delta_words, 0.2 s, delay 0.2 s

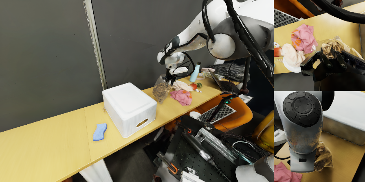R 301 412 720, 11 99 -7, -95 8 -30, 40. Camera 568, 1 55 83, 100 -2 0

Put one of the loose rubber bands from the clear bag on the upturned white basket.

R right 1 down 2 near 2 tipleft 1 close 1
